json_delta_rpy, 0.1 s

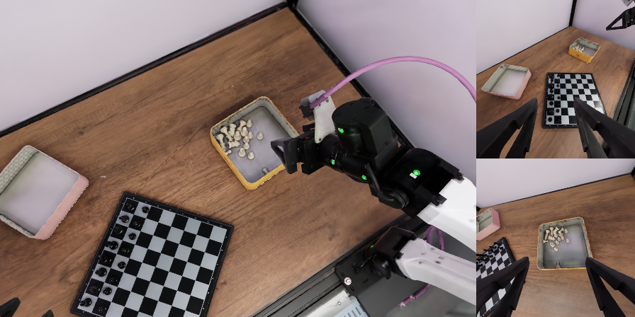R 306 -238 192, 74 18 -65, 2 -97 -24, 82. L 254 274 256, 54 -64 -55, -75 -66 3, 51. Camera 152 -9 750, 29 -19 -94, -52 -86 2

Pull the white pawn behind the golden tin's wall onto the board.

{"right": {"position": {"x": 2.1, "y": 2.0, "z": -9.4}, "rotation": {"roll": -0.6, "pitch": 1.7, "yaw": 0.7}}, "left": {"position": {"x": 1.7, "y": 0.6, "z": -5.8}, "rotation": {"roll": 1.1, "pitch": 0.9, "yaw": -1.4}, "grip": 0.56}}
